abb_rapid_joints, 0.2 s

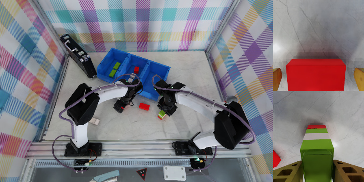R joints 36 85 56 -59 0 82, 201 -159 76, 3 1 -100, -72 -70 -3, 36. L joints -45 113 76 -54 -14 -100, 274 89 24, 14 20 -97, 82 -57 0, 92. Camera -109 -2 852, 50 1 -87, -1 -100 -1
T_ROB_R: MoveAbsJ [36.1,84.7,55.8,-58.9,0.4,81.9], vmax, fine, tool0;
T_ROB_R: g_MoveTo 35.7;
T_ROB_L: MoveAbsJ [-45.0,113.1,75.6,-54.4,-13.9,-100.0], vmax, fine, tool0;
T_ROB_L: g_MoveTo 91.8;

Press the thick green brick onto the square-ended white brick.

T_ROB_R: MoveAbsJ [35.9,84.1,57.3,-60.4,0.3,81.8], vmax, fine, tool0;
T_ROB_R: g_MoveTo 65.8;
T_ROB_L: MoveAbsJ [-45.1,113.7,74.7,-53.1,-14.3,-99.7], vmax, fine, tool0;
T_ROB_L: g_MoveTo 82.8;
